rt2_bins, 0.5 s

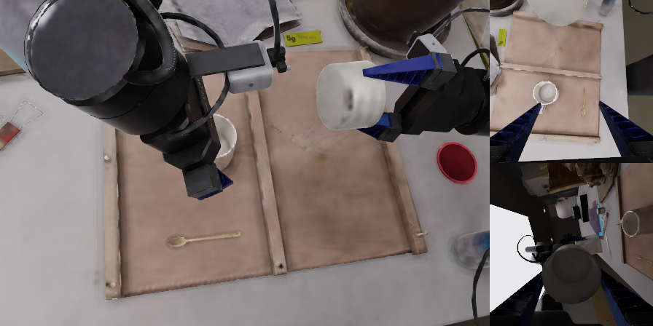R 376 -64 284, 20 98 -2, -18 2 -98, 85. L 341 113 241, -2 -54 -84, -99 -11 10, 102. Camera 163 186 700, 30 -21 -93, -14 -97 18

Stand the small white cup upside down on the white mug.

0 130 151 139 153 131 127 95 149 137 175 74 133 135 0
